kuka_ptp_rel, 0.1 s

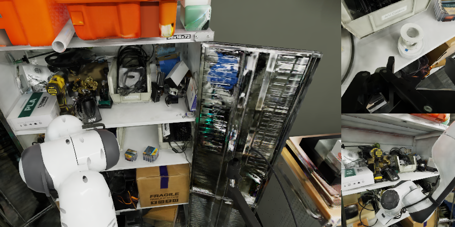R joints 13 28 17 -116 -86 136 -55, 620 230 116, 62 -34 -71, -48 -88 0, 69. Camera -164 -149 1011, 79 -3 -61, -5 -100 0

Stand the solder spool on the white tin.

PTP_REL {A1 -0.12, A2 0.02, A3 0.11, A4 0.02, A5 -0.02, A6 -0.02, A7 -0.01}
GRIP(70.2)
